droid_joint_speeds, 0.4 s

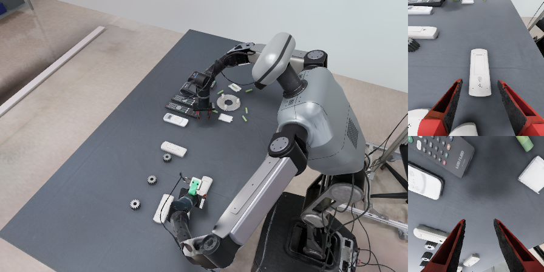R joints 26 155 -82 -12 -81 136, 442 -113 83, -4 8 -100, -88 -48 0, 44. L joints -4 108 -69 -34 38 88, 294 285 53, -1 -76 -65, -100 2 -1, 65. Camera 25 835 1167, 26 -59 -76, -91 -40 0

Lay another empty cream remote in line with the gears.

[0.00, 0.00, 0.00, 0.00, 0.00, 0.00, 0.55, 0.17, 0.13, -0.19, -0.04, -0.09, 0.15, 0.34]
